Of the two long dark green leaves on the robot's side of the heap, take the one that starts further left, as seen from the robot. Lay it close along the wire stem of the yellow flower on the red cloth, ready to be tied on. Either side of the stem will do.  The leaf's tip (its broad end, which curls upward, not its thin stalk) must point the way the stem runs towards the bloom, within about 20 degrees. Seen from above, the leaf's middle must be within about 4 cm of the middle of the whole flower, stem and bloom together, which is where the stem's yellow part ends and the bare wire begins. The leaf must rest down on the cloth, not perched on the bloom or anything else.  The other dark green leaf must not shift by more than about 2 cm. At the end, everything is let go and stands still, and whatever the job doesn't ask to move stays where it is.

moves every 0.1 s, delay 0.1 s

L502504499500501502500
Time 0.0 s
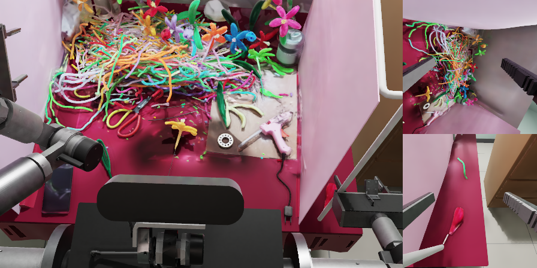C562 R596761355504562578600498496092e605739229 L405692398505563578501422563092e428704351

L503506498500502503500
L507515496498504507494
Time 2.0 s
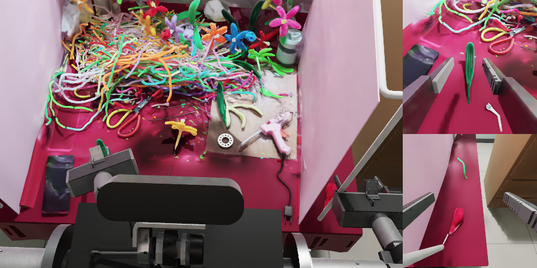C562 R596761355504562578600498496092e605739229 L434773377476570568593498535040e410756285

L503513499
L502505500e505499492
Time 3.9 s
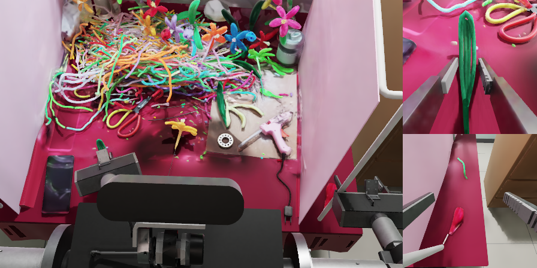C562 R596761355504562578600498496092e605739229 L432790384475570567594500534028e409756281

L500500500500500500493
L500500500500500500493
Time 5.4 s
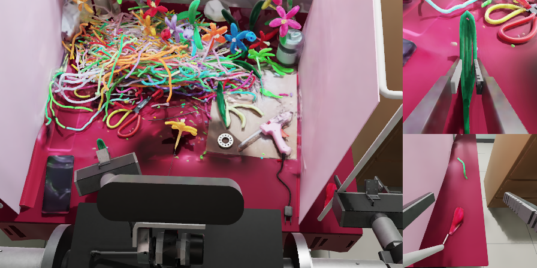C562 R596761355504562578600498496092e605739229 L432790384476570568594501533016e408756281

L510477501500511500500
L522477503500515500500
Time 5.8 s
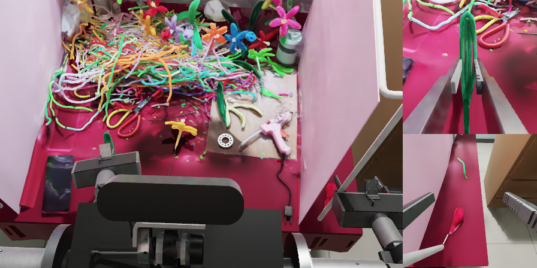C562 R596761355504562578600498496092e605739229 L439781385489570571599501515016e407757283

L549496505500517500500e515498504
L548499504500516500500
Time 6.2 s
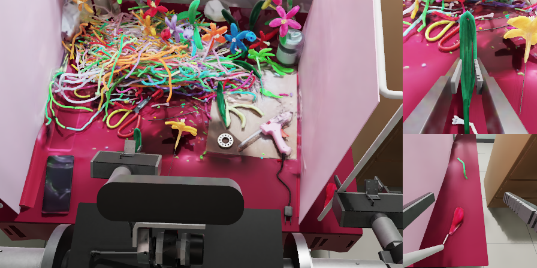C562 R596761355504562578600498496092e605739229 L459779386507570571599501489016e410756286

L532505504501506500500e520497498
L522504503500503500500e520497492
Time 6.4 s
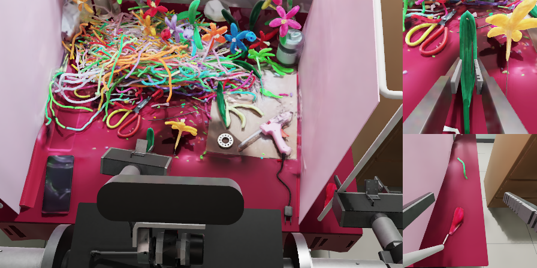C562 R596761355504562578600498496092e605739229 L467780387512570571598502482016e412756288

L512503501500502500500
L506501500
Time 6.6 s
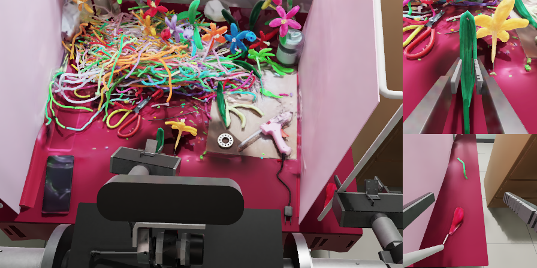C562 R596761355504562578600498496092e605739229 L472780387514570570598501479016e416755287

hold
hold
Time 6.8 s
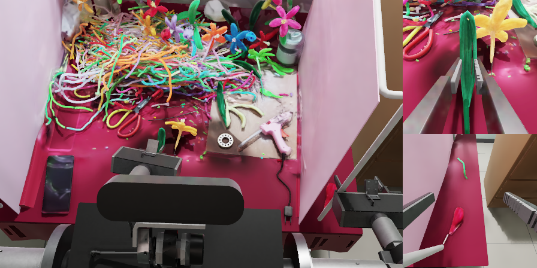C562 R596761355504562578600498496092e605739229 L472780387514569571598501479016e416755287

hold
L502504502
L504509504
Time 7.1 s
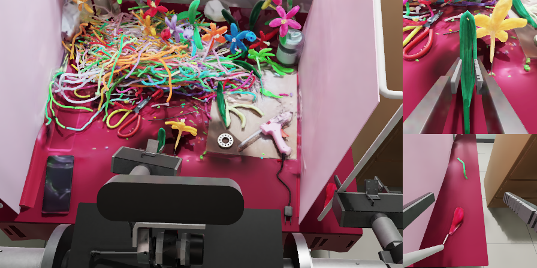C562 R596761355504562578600498496092e605739229 L472781387514569571598501479016e416755287

L508515506
L510519507e509498496
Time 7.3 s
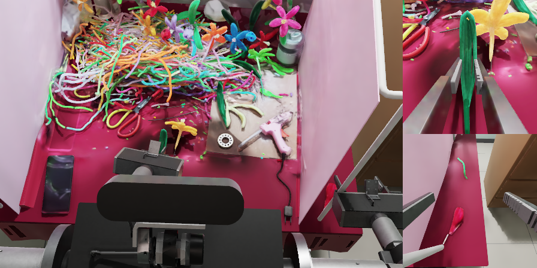C562 R596761355504562578600498496092e605739229 L474784388514570570598502478016e416755287

L507515505e509498494
L504511502
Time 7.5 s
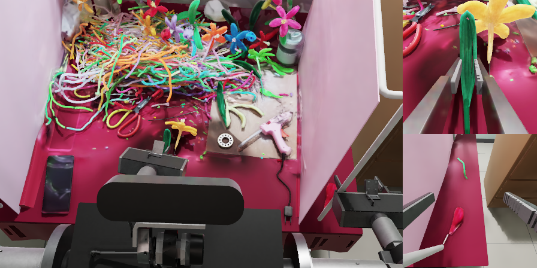C562 R596761355504562578600498496092e605739229 L476787389515569571598501479016e418755287

L501508502
L500506502
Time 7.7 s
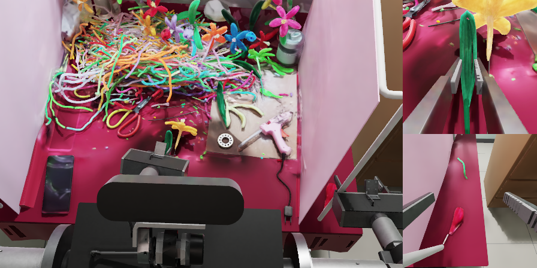C562 R596761355504562578600498496092e605739229 L476789390515569571598501478016e418754286

L500503501
Le504499496
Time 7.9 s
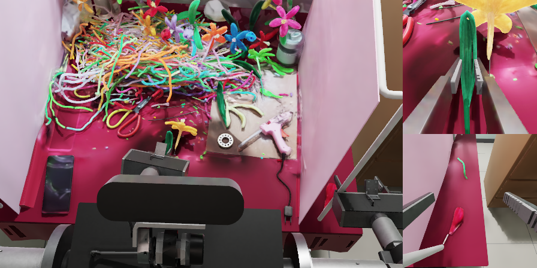C562 R596761355504562578600498496092e605739229 L477790390515569571598501478016e418754286

Le504499496
hold
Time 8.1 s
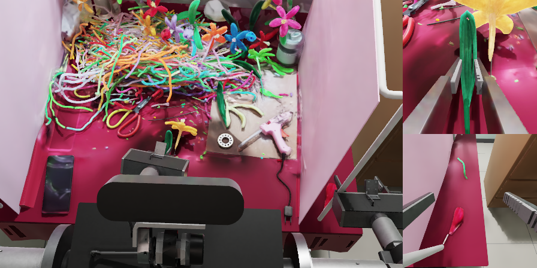C562 R596761355504562578600498496092e605739229 L476790390515569571598501479016e419754286

L500500500500501500514
L500500500500501500512
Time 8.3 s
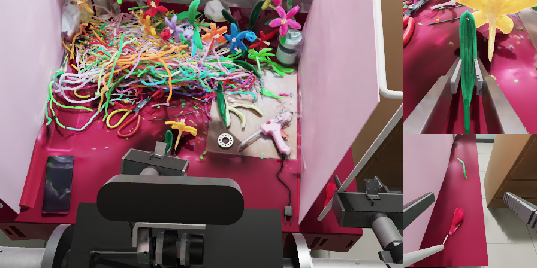C562 R596761355504562578600498496092e605739229 L476790390515569571598501479019e419754285

L500500500500500500505
hold
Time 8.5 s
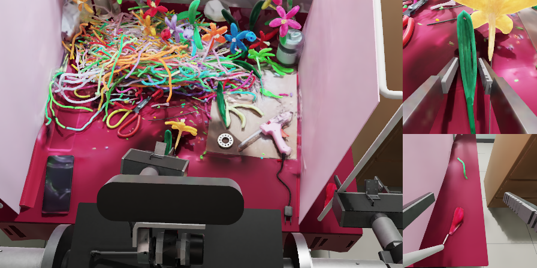C562 R596761355504562578600498496092e605739229 L476790390515569571598501478028e419754285

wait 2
L500497497
L499493495
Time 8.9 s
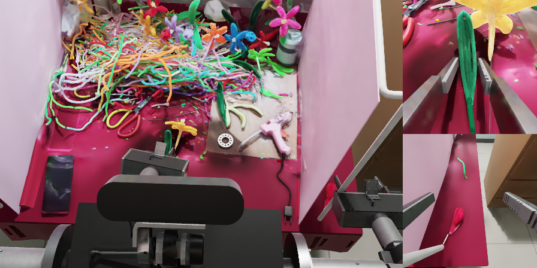C562 R596761355504562578600498496092e605739229 L476790390515569571598501478028e419754285

L499489493
L499486491
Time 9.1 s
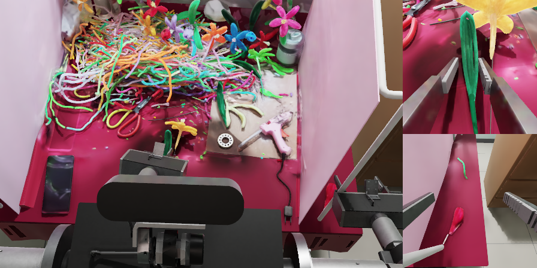C562 R596761355504562578600498496092e605739229 L475789389514569571598501479028e419754284

L498480491
L498475490e515496489
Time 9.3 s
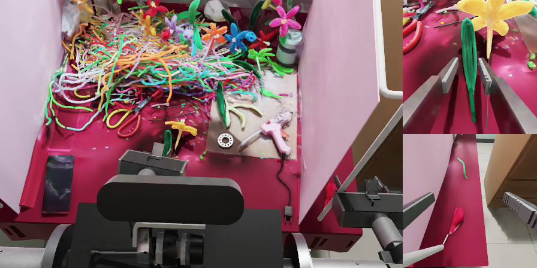C562 R596761355504562578600498496092e605739229 L475785387514569571598501479028e420754283

L499473490500500499523e518495488
L499473490499500499523
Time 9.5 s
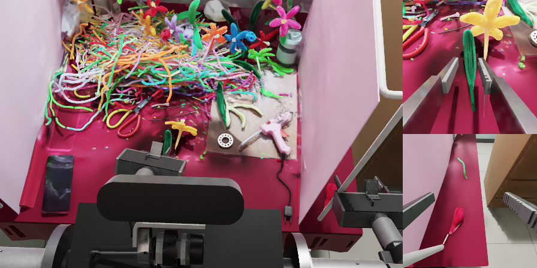C562 R596761355504562578600498496092e605739229 L475779385515569571598502478032e422753281

L499481494499500500520
L499488496500500500508
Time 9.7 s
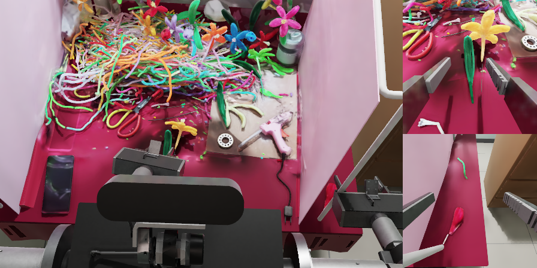C562 R596761355504562578600498496092e605739229 L474774383515570570598501478052e425753280

L499494498e508497493
L500498500e507497494
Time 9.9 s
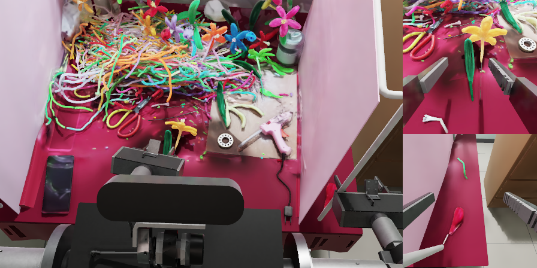C562 R596761355504562578600498496092e605739229 L474772382515570570597501478057e426752279

hold
hold
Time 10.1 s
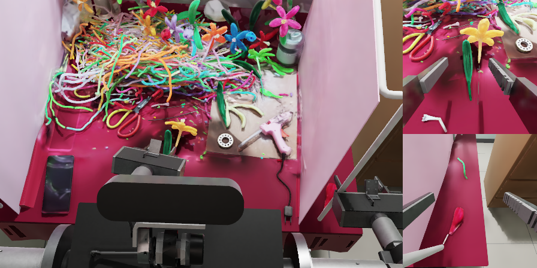C562 R596761355504562578600498496092e605739229 L475771382516570570597501477057e428752278

hold
hold
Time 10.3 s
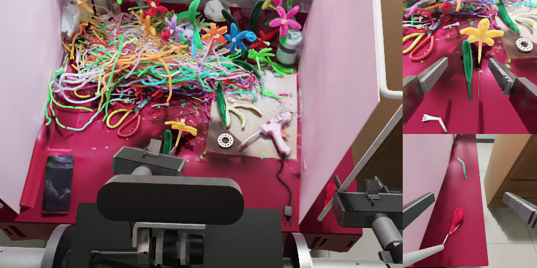C562 R596761355504562578600498496092e605739229 L475771382516570570597501477057e428752278

hold
hold
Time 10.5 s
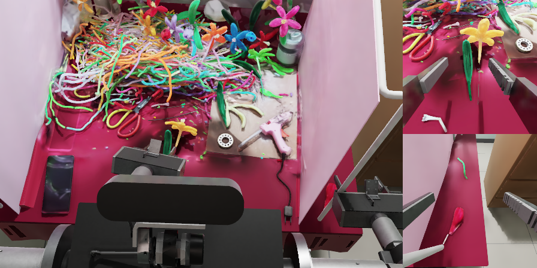C562 R596761355504562578600498496092e605739229 L475771382516570570597501477057e428752278

hold
hold
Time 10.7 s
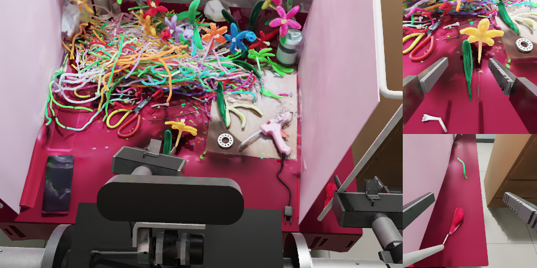C562 R596761355504562578600498496092e605739229 L475771382516570570597501477057e428752278

hold
hold
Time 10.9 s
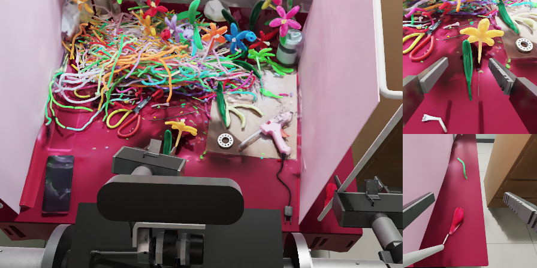C562 R596761355504562578600498496092e605739229 L475771382516570570597501477057e428752278

hold
hold
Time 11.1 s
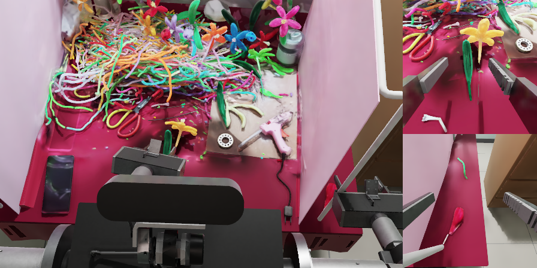C562 R596761355504562578600498496092e605739229 L475771382516570570597501477057e428752278

hold
hold
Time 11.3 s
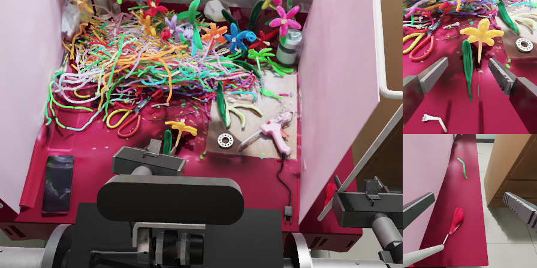C562 R596761355504562578600498496092e605739229 L475771382516570570597501477057e428752278

done
